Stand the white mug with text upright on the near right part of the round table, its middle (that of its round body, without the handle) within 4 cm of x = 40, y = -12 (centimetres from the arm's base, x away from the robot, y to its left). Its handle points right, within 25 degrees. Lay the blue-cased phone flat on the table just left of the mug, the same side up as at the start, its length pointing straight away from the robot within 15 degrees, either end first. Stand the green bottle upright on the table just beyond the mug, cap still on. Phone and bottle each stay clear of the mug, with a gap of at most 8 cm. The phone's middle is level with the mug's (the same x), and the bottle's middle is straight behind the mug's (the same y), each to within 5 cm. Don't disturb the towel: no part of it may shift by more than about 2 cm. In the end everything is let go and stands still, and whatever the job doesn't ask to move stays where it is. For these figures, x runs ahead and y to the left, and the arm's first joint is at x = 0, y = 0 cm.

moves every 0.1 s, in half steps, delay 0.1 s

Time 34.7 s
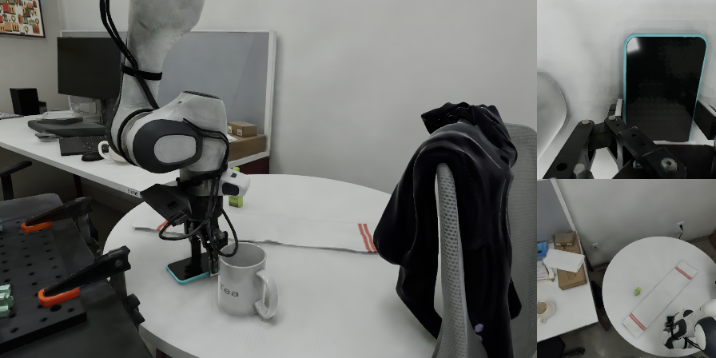C519 R468600399500600501437500578071e446433380

R496504496
R496502496
R496502496498500500517
R496502496498500500517
R496502496498500500517
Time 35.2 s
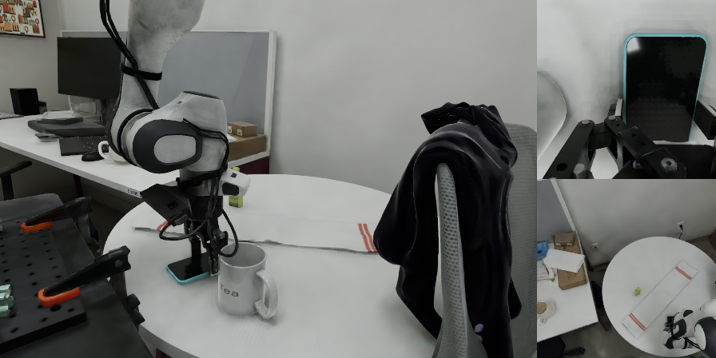C519 R468600399500600501437500578074e446433380

R498500496498500500511
R504460504500506500500
R508420510500510498500
R509398526500524498500
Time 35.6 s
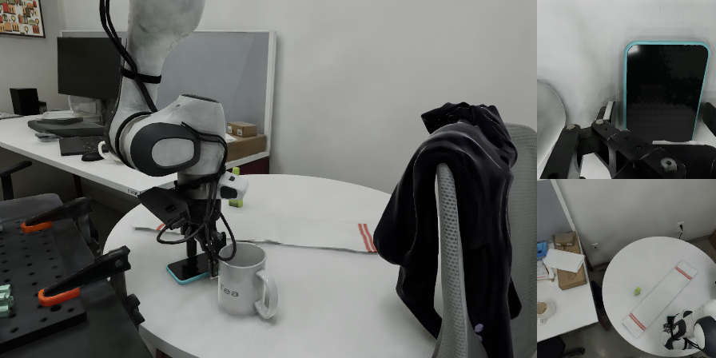C519 R468601398500600500437500578088e446433380

R500384538498536502500
R492386552498544504500
R489394562498548504500
R489406566498548504500
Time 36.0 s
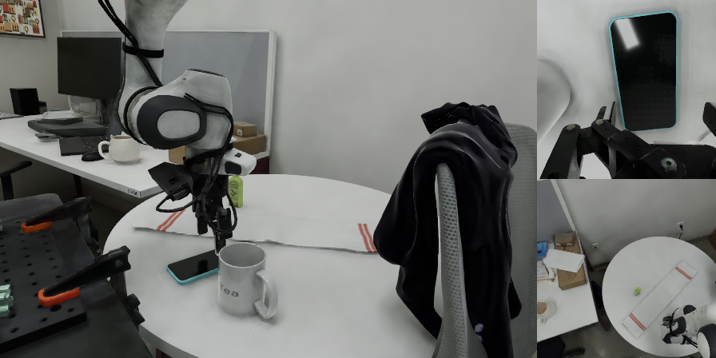C519 R471588406502600502452499588088e438423379

R491418568496550504500
R495426572498550504470
R498432578498550504470
R500436580498550504473
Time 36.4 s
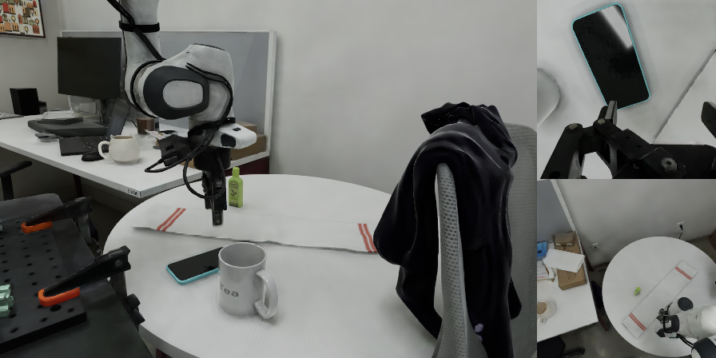C519 R471580415502600501470500595081e429418380

R502440582498550504482
R502442584498550504491
R500442586500550506500
R500444588500550506500
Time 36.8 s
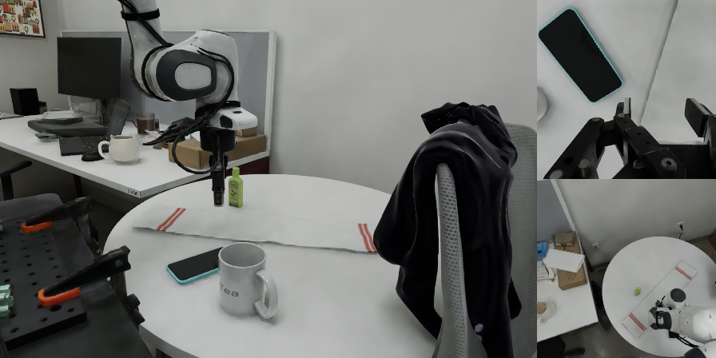C519 R473573427503600501493500600058e422416382

R500446588500550506500
R502450588498550506500
R500456590498550506500
R502464592498550504500
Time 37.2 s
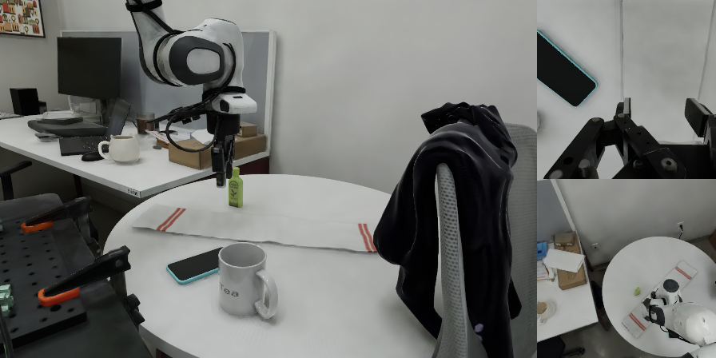C519 R474567439502600501515498599058e418416385

R503472594498550504500
R503478594496542504500
R505482596496532504500
R507486598496520504500
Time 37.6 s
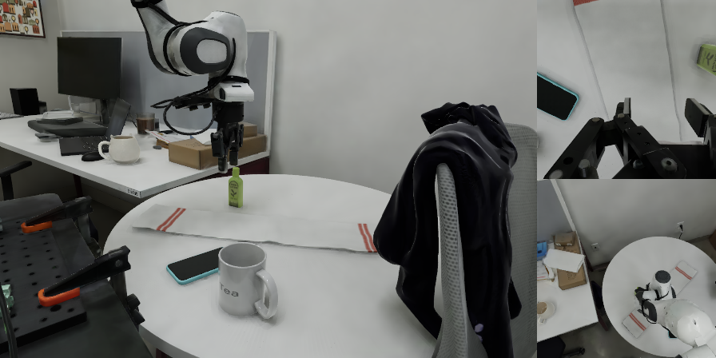C519 R475562452502600502535498594058e416418388

R507488598496514504500
R505492572496510504500
R503494566496508504500
R501494560496506504500
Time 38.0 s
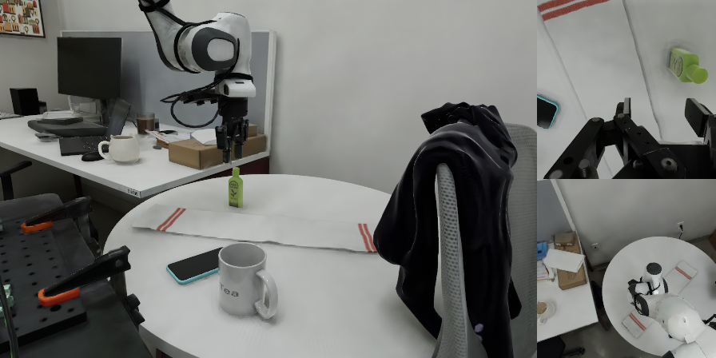C519 R477562465502600502540498592058e416424394

R499490558496506504500
R496490550496506504500
R494490544496506504500
R494490538496506504500
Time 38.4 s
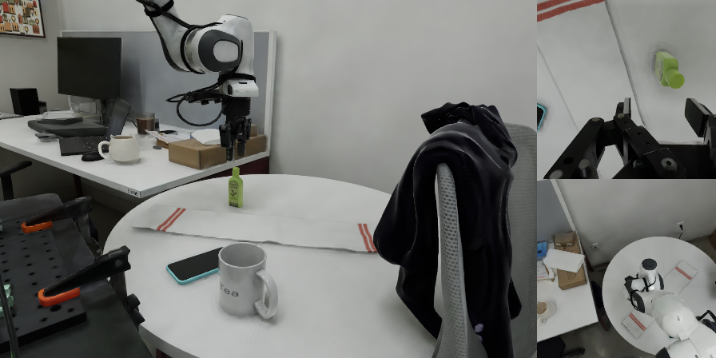C519 R478562472502600502540498592058e416428396

R494490534496506504500
R492490532496506504500
R493490530496506504500
R491488528496506504500
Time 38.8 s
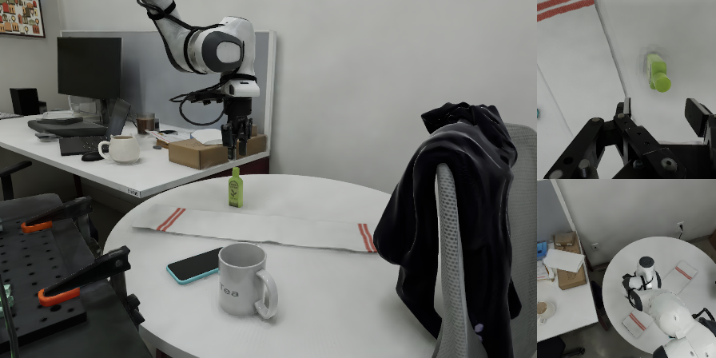C519 R479562475502600501540498592058e416430398

R491488528496504504500
R491488524496504504500
R489488517496506504500
R489488512496506504500
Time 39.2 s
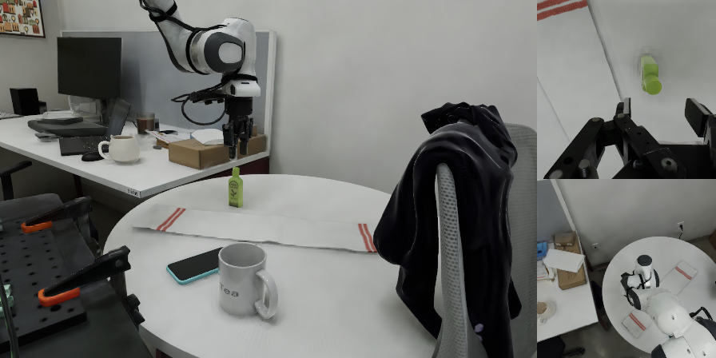C519 R479562478502600501540498592058e417432399

R488486507496506504500
R488486505496506504500
R488484505496506504500
R490486506
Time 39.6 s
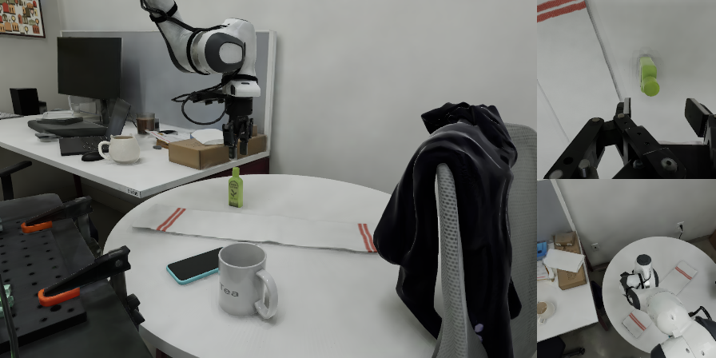C519 R479562478501600501541499591058e417433399

R494490504
R496494500
R500498496
R500500496
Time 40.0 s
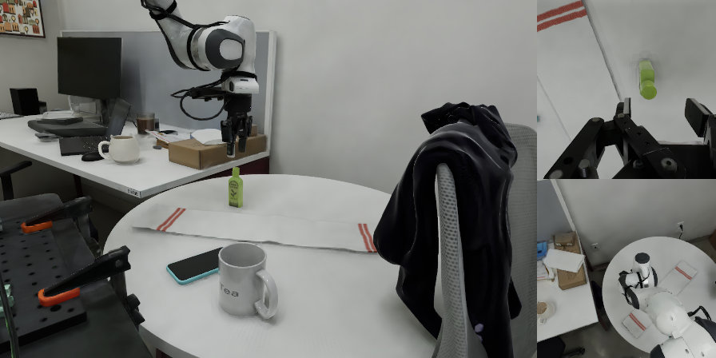C519 R477561480500600500543500590058e416433400

R500500496
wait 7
R500524496500498500500
R500550496
R500572498502496500500
R502588502502494500500
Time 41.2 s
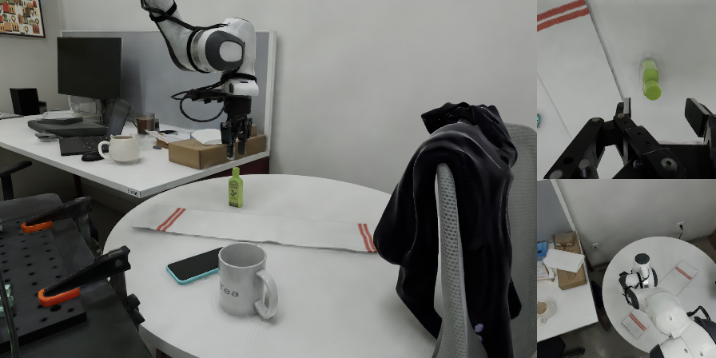C519 R477563478500600498543502590058e416434400

R504594510504494500500
R505592514506496500500
R509578522508496500500
R511566527510498502500
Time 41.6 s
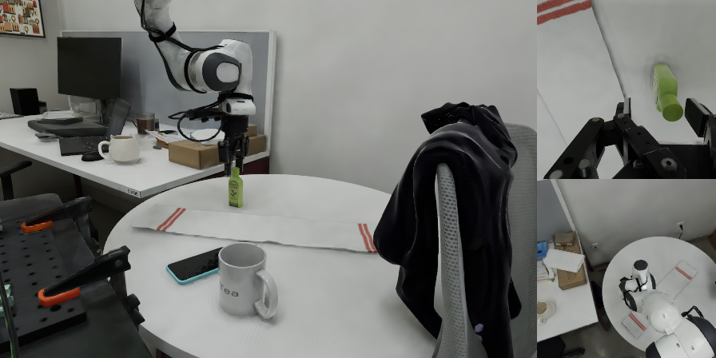C519 R476577475501600495541504591058e417441404

R511548527510498502500
R511536527510498502500
R511522527510498502500
R509514526510498502500
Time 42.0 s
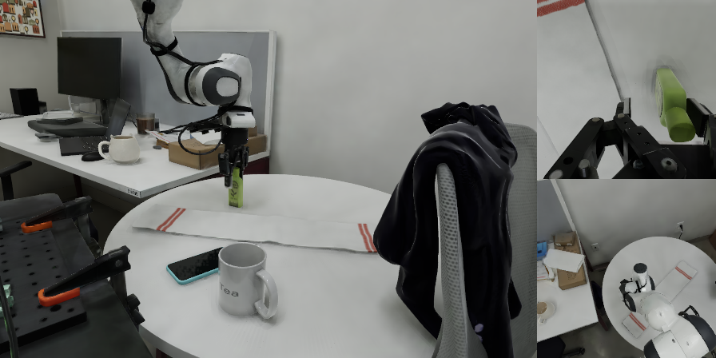C519 R476583475501600496541503591058e418445405

R507510526510498502460
R507508524510498502460
R507508524510498502460
R507508522510498502460
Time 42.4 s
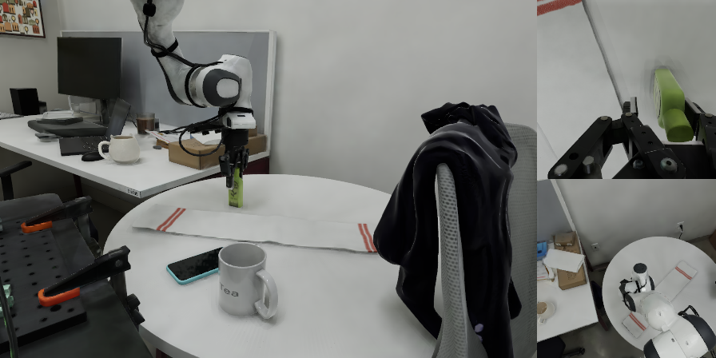C519 R477583476501600496541503591042e419446405

R505508516506498502463
R504508510504498502472
R502506506502500502480
R500506502500500500481
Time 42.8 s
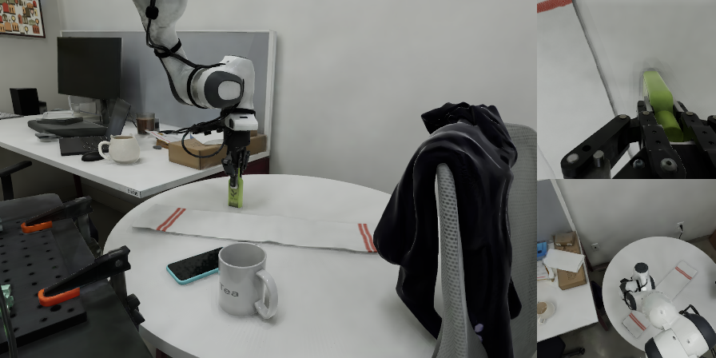C519 R478584479500600500540500592019e420446405

R498506502500500500481
R498506500
R498484500
R498462498
R498440498
R496418496
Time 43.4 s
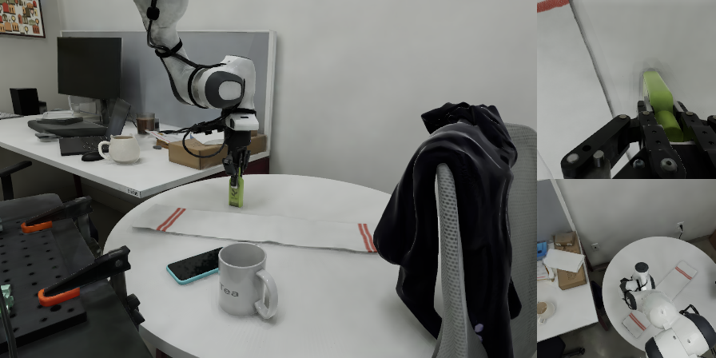C519 R478583480500600501540499592019e420446405

R496422492
R493434486
R491452478494500502490
R489464471492500502490
